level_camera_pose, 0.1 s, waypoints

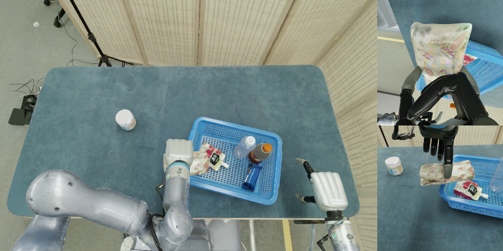R 366 696 85, -57 76 32, 0 -39 92, 103, tips -41 70 135, -47 164 138, -44 86 82, -52 85 64, -65 83 51. L -11 676 135, 45 88 -15, 0 17 99, 67, tips 29 81 128, 51 139 142, 48 82 96, 54 78 73, 64 80 57. Camera 846, 0 93 37, 100 0 0
R592674271443576532500461592103t500500500i500500500m500500500r500500500l500500500 L497669284545588485500517599067t500500500i500500500m500500500r500500500l500500500

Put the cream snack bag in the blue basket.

L512669287542589481511516598056t500499501
